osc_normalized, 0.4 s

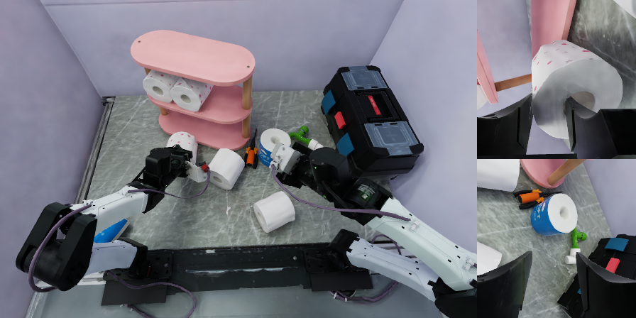R 233 -157 226, 77 44 -45, 63 -49 61, 55. L 350 192 112, 82 -34 -46, -49 0 -87, 37. Camera -155 12 860, 53 -3 -85, -4 -100 1

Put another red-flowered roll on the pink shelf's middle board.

[0.000, 0.000, 0.000, 0.000, 0.000, 0.000, -0.26, -0.082, 0.094, 0.129, 0.021, -0.070, 0.031, 1.00]
